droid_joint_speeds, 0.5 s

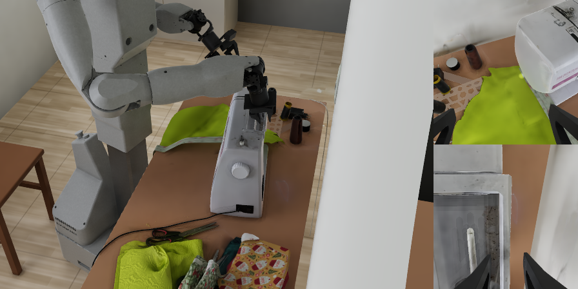R joints -49 -23 65 83 29 -22 75, 609 45 300, 11 24 -96, 87 44 21, 30. L joints -40 4 3 -137 6 47 -1, 356 239 319, 77 0 -63, 0 -100 1, 89. Torso joints -65. Base. Camera 1282 -1221 1347, -44 64 -63, 83 56 0

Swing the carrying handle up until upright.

[0.02, 0.02, 0.01, -0.05, 0.01, 0.02, -0.04, 0.67, 0.00, 0.00, 0.00, 0.00, 0.00, 0.00, 0.00, 0.01, 0.000, 0.000, 0.000, 0.000]
